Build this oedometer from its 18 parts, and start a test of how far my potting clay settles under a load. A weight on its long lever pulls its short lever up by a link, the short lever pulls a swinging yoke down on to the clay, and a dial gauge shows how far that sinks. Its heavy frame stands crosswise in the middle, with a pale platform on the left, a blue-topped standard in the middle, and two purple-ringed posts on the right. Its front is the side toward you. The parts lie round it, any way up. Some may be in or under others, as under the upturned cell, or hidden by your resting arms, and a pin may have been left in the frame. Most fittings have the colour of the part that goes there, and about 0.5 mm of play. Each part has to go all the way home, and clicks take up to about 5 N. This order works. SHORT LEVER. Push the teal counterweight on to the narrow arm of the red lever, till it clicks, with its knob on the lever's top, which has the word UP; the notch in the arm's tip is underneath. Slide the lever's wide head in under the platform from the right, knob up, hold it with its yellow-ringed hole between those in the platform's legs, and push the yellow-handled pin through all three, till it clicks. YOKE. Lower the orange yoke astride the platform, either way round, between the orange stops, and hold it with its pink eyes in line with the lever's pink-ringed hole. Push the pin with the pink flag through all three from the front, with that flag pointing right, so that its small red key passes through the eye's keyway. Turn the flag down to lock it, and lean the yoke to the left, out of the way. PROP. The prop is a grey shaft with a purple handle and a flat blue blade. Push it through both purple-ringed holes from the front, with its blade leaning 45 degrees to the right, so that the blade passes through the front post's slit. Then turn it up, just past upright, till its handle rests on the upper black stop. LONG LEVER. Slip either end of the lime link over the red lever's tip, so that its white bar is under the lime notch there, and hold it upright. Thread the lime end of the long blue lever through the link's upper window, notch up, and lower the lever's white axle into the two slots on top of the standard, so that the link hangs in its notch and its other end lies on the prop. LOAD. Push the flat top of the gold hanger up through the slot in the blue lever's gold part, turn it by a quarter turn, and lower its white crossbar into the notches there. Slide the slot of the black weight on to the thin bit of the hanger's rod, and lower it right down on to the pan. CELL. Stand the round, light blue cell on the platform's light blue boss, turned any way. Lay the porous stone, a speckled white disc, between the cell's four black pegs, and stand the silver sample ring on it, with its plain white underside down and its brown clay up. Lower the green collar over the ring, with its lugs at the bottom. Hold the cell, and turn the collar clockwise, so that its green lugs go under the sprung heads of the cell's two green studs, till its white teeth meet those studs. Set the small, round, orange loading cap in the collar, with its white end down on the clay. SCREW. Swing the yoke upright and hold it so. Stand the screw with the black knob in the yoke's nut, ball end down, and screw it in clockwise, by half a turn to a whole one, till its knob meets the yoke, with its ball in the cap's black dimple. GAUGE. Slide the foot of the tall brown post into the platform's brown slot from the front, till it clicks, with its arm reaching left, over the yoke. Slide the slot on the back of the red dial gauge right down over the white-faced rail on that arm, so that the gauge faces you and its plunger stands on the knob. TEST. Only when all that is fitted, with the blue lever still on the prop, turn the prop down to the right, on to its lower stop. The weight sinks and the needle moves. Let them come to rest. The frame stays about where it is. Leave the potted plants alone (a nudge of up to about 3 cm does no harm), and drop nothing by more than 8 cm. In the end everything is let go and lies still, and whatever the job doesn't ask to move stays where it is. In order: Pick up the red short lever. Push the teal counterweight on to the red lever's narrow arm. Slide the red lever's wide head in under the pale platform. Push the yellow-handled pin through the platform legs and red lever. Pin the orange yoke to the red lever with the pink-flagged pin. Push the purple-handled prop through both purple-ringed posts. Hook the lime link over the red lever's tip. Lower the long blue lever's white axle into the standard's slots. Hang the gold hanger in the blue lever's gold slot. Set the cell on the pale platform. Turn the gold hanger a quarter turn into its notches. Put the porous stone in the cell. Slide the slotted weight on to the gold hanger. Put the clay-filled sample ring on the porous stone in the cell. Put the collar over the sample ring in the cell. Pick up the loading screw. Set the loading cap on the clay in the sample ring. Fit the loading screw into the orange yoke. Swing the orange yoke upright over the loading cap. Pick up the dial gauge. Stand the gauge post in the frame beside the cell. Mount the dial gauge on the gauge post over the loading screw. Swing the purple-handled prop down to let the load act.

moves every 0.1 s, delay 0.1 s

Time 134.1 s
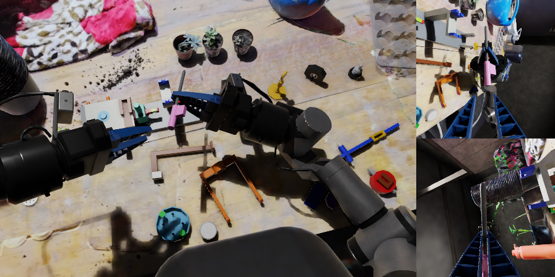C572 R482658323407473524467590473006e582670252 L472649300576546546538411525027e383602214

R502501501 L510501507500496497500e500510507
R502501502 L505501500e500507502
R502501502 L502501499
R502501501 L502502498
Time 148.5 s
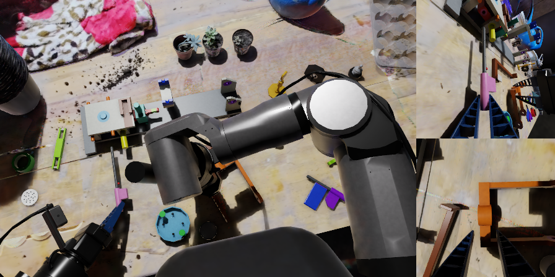C572 R498707293521596516550503413035e544616292 L449703275542541581555418513013e409649159

R500506500
R500503500500500501465
R499502500500500501465
R499501499500500500478
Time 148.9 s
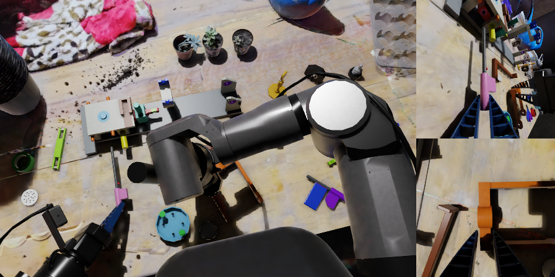C572 R499708293521596516550504414019e545617292 L449703275542541581555418513013e409649159

R499501499500500500485
R499501500500500500485
R499501500500500500485
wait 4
R499487500
R499473500500499501490
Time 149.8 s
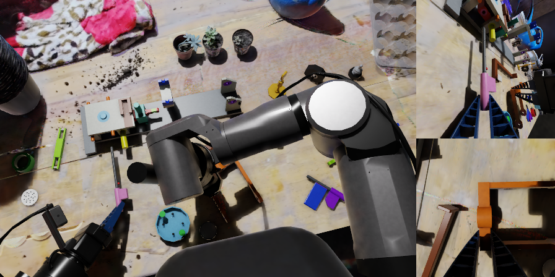C572 R499708293521596516550503413016e545616292 L449703275542541581555418513013e409649159

R492457505503494506490
R486451506505490510490
R482448506507487512490
R481447506507486513490
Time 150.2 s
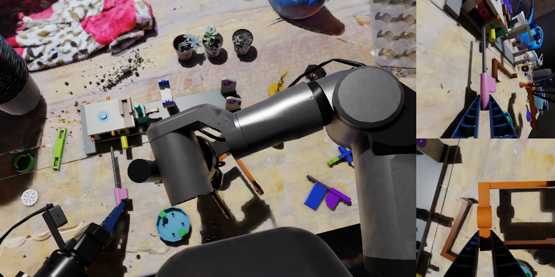C572 R495692294511597521557511419016e550607292 L449703275542541581555418513013e409649159

R480446507507485513490
R480446508507486514490
R476448508507485515490e524488496
R473450509508485515490e522493497
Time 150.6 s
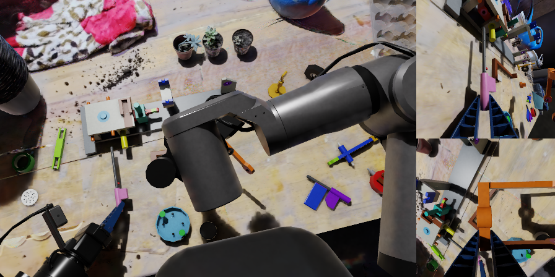C572 R487672296487595529569530435016e560598291 L449703275542541581555418513013e409649159

R465459510507484516490
R460466511507484516490
R455478514507485515490
R451486515507485514490
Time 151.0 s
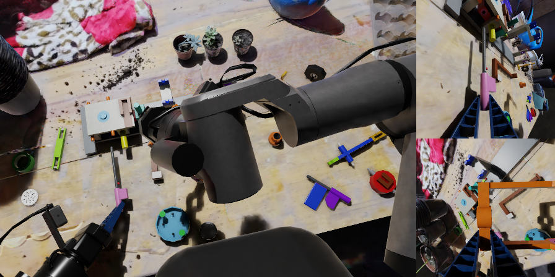C572 R472656300459585532574552456016e565598291 L449703275542541581555418513013e409649159

R449494514506486514490
R449497514506487514490
R449502514505486513490
R449504514505486512490e481531503
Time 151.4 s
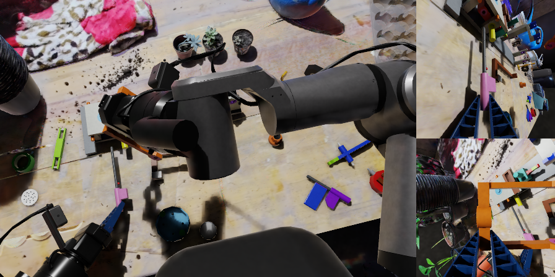C572 R450653305436571528568570478016e561605292 L449703275542541581555418513013e409649159

R453507514505488512490e480532501
R455508512504488512490
R461510511503490510490
R466512511503491509490
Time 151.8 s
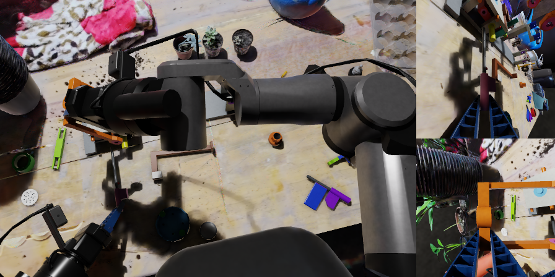C572 R431655310420557519557582497016e553616293 L449703275542541581555418513013e409649159

R473512508503492507490
R478512508502495506490
R479511506502495506490
R480512505501494505490
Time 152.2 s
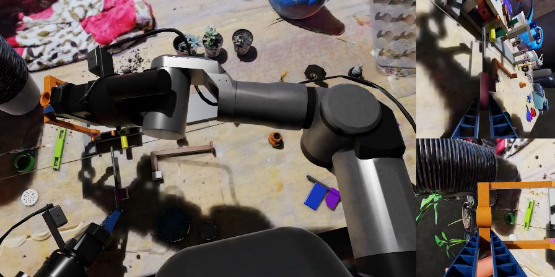C572 R420659313413547512548587507016e546623291 L449703275542541581555418513013e409649159

R488507504500497503490
R496500503
R499498501
R499498500
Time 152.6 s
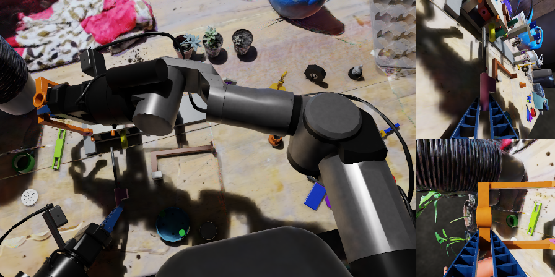C572 R416662314411544509545589510016e542627290 L449703275542541581555418513013e409649159

R499498500
R499498500
R499498500
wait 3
R501502499
R503504498501499500490
R504506497502499500490
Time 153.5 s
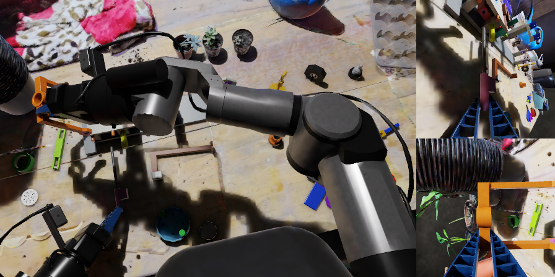C572 R416662314410544509544589510016e542627290 L449703275542541581555418513013e409649159

R505507498502499500490
R504507497
R504507498501499500490
R505507498502498500490
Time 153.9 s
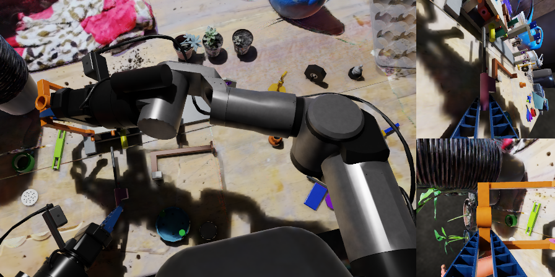C572 R417664313410543508544589513016e543628290 L449703275542541581555418513013e409649159

R505508498
R504507498501499500490
R504506499
R505507500
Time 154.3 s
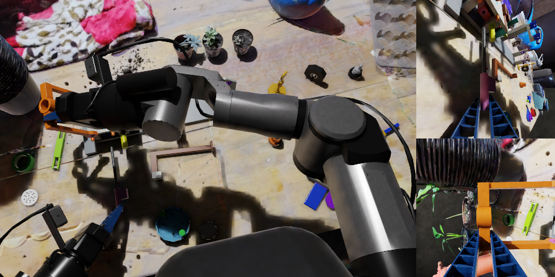C572 R418666312410542508543589516016e545630289 L449703275542541581555418513013e409649159

R504506501
R502506501
R501504503
R501503504
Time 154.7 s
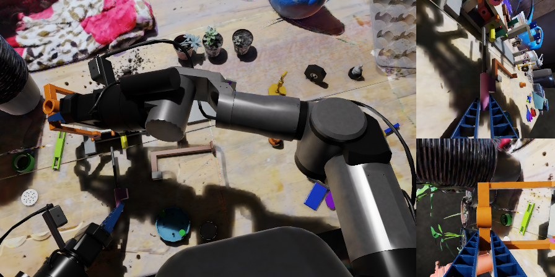C572 R419667313410542507543589516016e545631289 L449703275542541581555418513013e409649159

R501502505498501500490
R502502506496502500490
R503503506496502500490
R504503505496502501490
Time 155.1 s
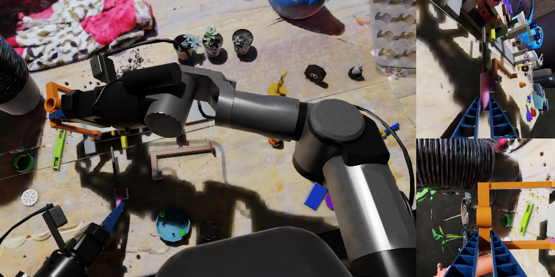C572 R420668314410542507543589512016e545632289 L449703275542541581555418513013e409649159

R505504504497502502490
R506505503499501502490
R506505501499500503490
R506504501499500503490
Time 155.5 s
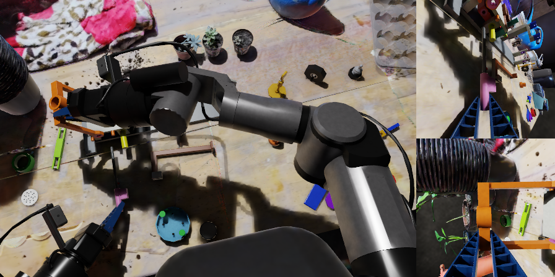C572 R421669315409540507541591509016e547634288 L449703275542541581555418513013e409649159

R507504502499501503490
R506503502
R506504501499500503490
R506504501499500503490e506515494
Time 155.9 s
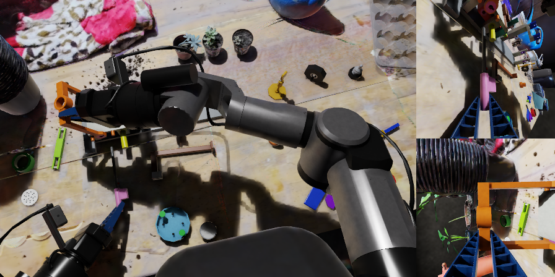C572 R423670316407537507537592508016e549638287 L449703275542541581555418513013e409649159

R507505501499500503490
R506504501499500503490
R506505501499501503490
R506505501499500502490
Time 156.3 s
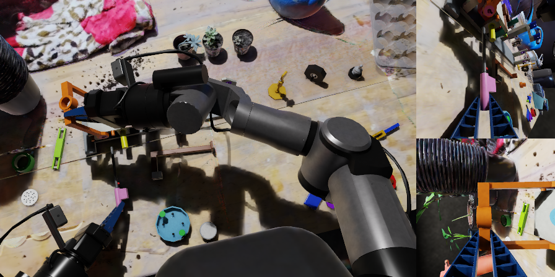C572 R425672316406533507533594507016e551643285 L449703275542541581555418513013e409649159

R506504501499500503490
R506503501499500504490
R506504501498500504490
R506504502498501504490
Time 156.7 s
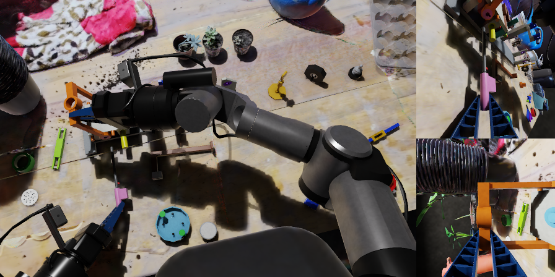C572 R427673317404528506528596507016e553648283 L449703275542541581555418513013e409649159

R506504501498501505490
R507504501499500505490
R507504501498500505490
R506504501498501505490
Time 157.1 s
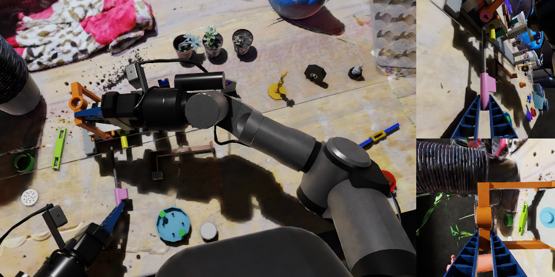C572 R430674317403522506522597506016e554653279 L449703275542541581555418513013e409649159

R506504501498501504490
R504503501
R502502500
hold
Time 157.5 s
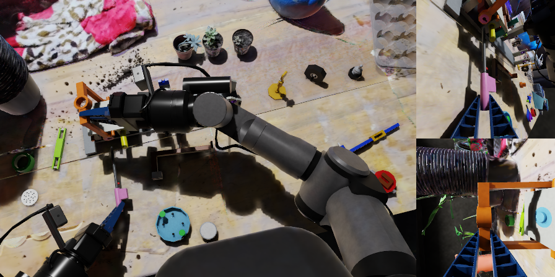C572 R432675318402517506518598504016e554657276 L449703275542541581555418513013e409649159

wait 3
L499500502
R501499499500499501490 L498500505
L498500506501500500490
L498501506
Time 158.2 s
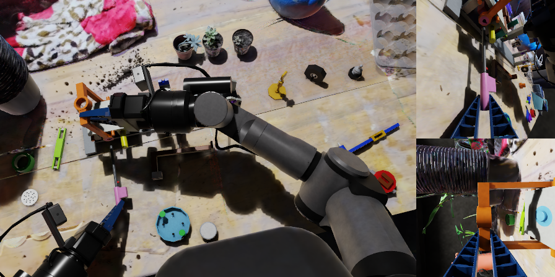C572 R432674317402517506517598504016e554657276 L448703276542541581555418513013e409649159

L498500506
L498500506501500501490
L499501503
hold
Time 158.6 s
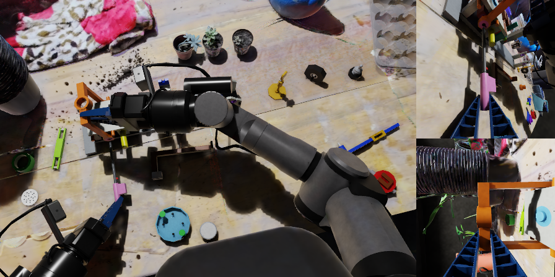C572 R432675317402517506517598504016e554657276 L448703278542540581555418512013e408650161

hold
hold
L499500503
L498500506
L498500506
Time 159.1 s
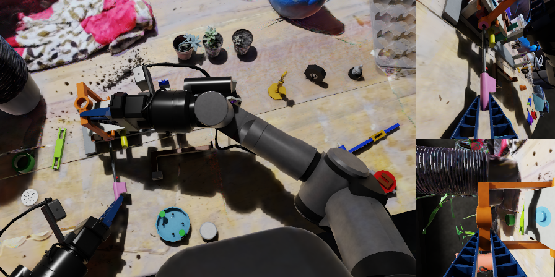C572 R432675317402517506517599504016e554657276 L448703279542540582556418512013e408651161

L499501505
L499501506
L499500507
L499500505
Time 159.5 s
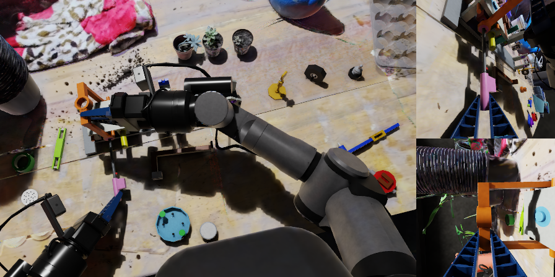C572 R432675318402517506517598504016e554657276 L447703281542540582556418512013e407651164

L499500505
L498501506
L499501505
L499501505
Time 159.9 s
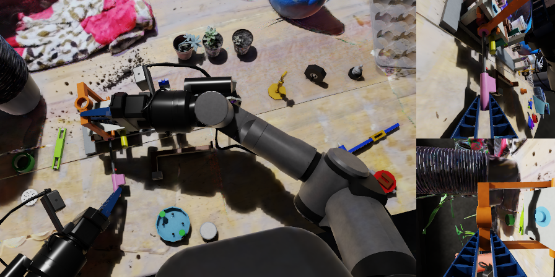C572 R432675318402517506517599504016e554657276 L446703283542540582556418512013e405652166

L499500506
L499500505
L499500504
L499501504
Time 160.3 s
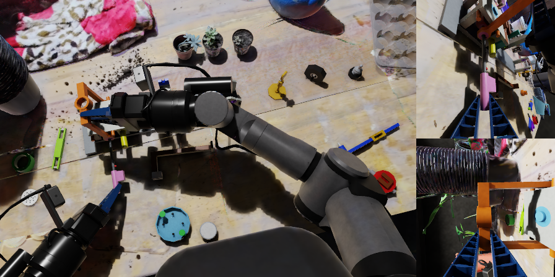C572 R432675318402517506517599504016e554657276 L446703285542540582556418512013e404652168

L499501505
L499501505
L499500505
L499500504
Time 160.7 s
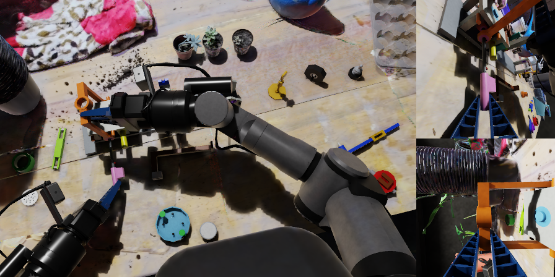C572 R432675318402517506517599504016e554657276 L446703287542540582556418512013e403653170

L499500502
hold
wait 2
L499500503
L498500506
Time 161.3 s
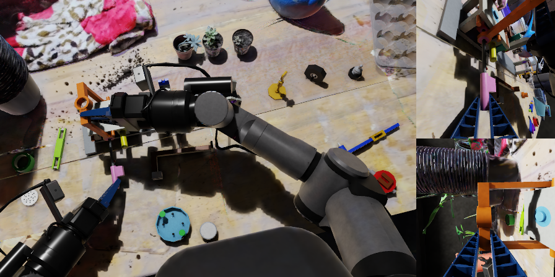C572 R432675318402517506517599504016e554657276 L445703288542540582556418512013e403653171

L498501506
L499501506
L499501507
L499501506
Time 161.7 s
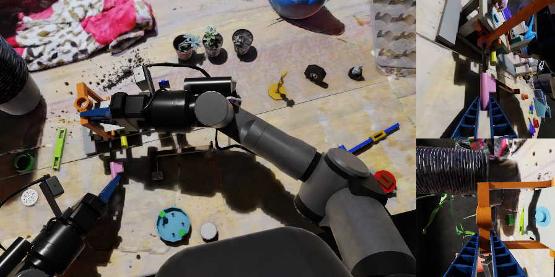C572 R432675318402517506517599504016e554657276 L445703291542540582556418512013e402654173

L498500505
L498500506
L498501506
L498501506
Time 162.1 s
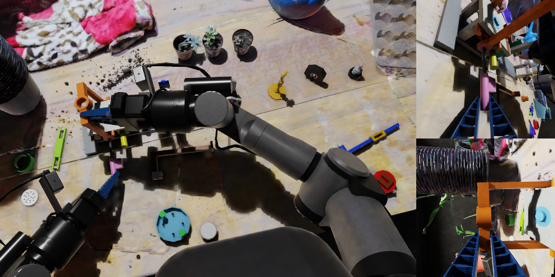C572 R432675317402517506517599504016e554657276 L444703293542540581556418512013e401654175

L498501507
L499501506
L499501505
L499501506
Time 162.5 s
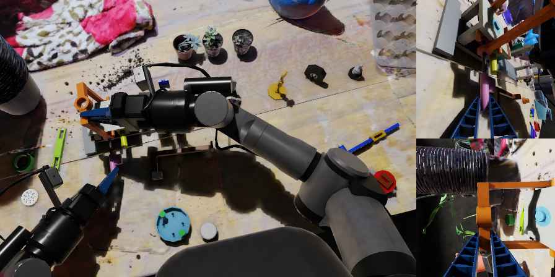C572 R432675317402517506517599504016e554657276 L444703296542540582556418512013e401655177

L499500506
L499501506499500500490
L498501506
L499501505
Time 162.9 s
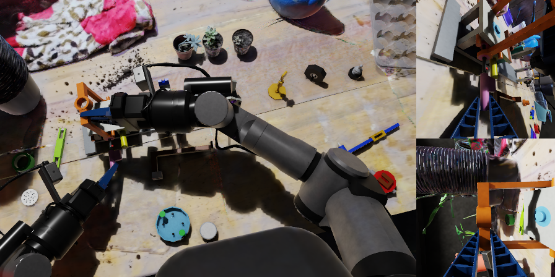C572 R432675317402517506517599504016e554657276 L443703298542540581556418512013e400656180

L499501505
L498501506
L499501505
L499501505
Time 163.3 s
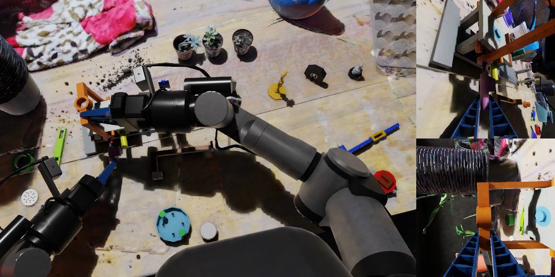C572 R432675317402517506517599504016e554657276 L443703300542541581556418512013e400656182

L499501506
L499501506
L499501505
L499501506
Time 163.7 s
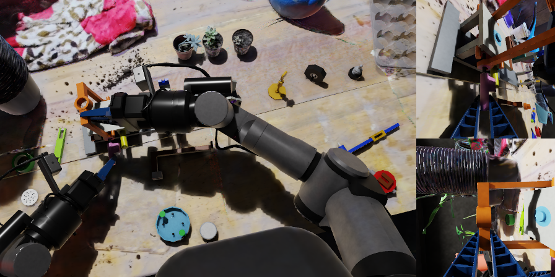C572 R432675317402517506517599504016e554657276 L442703303542541581556418512013e400657184

L499501507
L499501505
L499501504
L499501505
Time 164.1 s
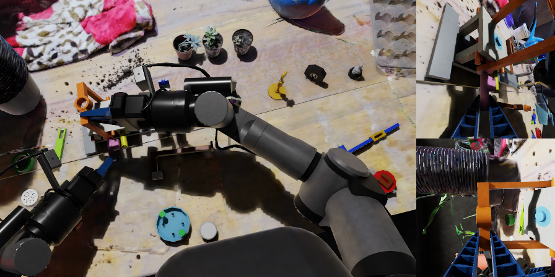C572 R432675317402517506517599504016e554657276 L442703305542541581556418512013e400658186

L499501503
hold
L500500500
hold
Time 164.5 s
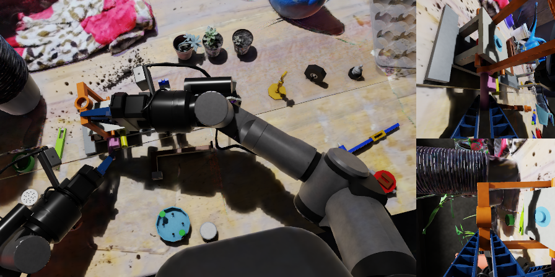C572 R432675318402517506517598504016e554657276 L442703306542541581556418512013e399658187

L500500499
hold
hold
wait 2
R493503498501500492490
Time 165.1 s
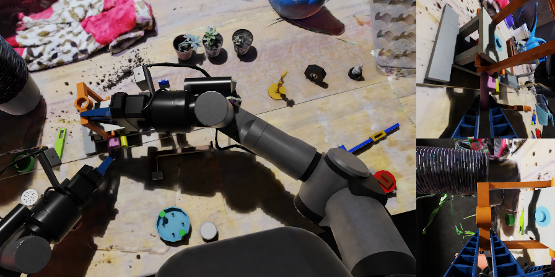C572 R432675318402517506517598504016e554656277 L442703305542541581556418512012e400658186

R486505497502500485490
R483505495506499482490
R483506496506499482490
R484507496506498482490
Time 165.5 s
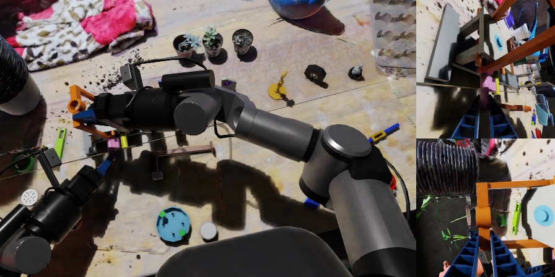C572 R427677317407535507536593505016e551645284 L442703305542541581556418512013e400658186

R484508497506498482490
R490505498504499489490e481485503
R492505499504499491490e482490500
R492506499502500490490
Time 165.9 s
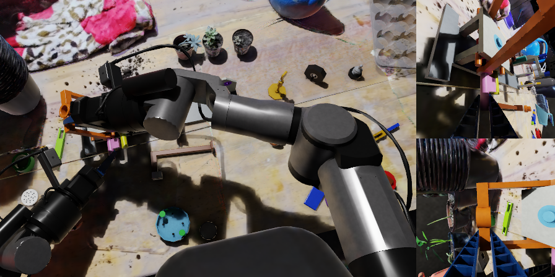C572 R422679315416553508554584511016e542633288 L442703305542541581556418512013e400658186

R491507499503500489490
R494504500502500494490
R496503500502500495490
R496504500502500494490
